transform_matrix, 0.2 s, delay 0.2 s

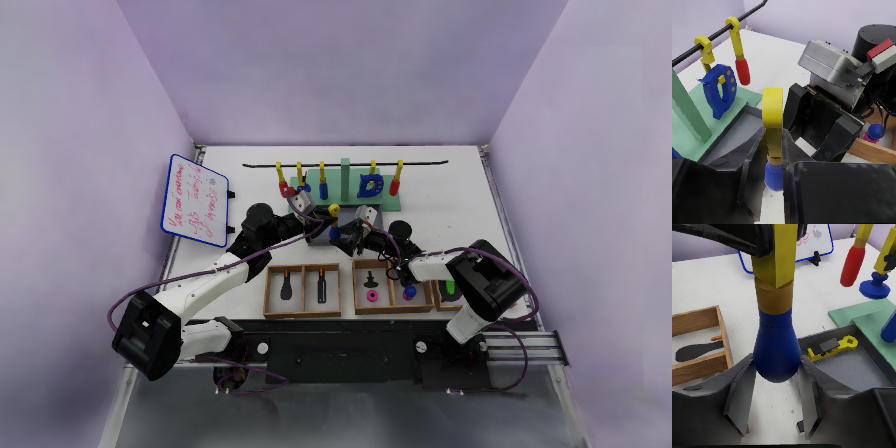R 281 14 150, 34 94 -2, 94 -34 0, 35. L 279 21 254, 43 -90 -2, -90 -43 0, 12. Camera -165 7 950, 52 1 -86, 0 -100 -1
right matrix: 0.010 0.940 0.341 0.281 0.022 -0.341 0.940 0.014 1.000 -0.002 -0.024 0.150; gripper: 0.035
left matrix: 0.003 -0.901 0.435 0.279 -0.015 -0.435 -0.900 0.021 1.000 -0.004 -0.015 0.254; gripper: 0.012

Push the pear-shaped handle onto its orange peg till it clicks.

right matrix: 0.076 0.938 0.339 0.277 0.064 -0.344 0.937 0.011 0.995 -0.050 -0.086 0.128; gripper: 0.000
left matrix: -0.084 -0.901 0.426 0.279 0.039 -0.431 -0.902 0.020 0.996 -0.059 0.071 0.284; gripper: 0.009
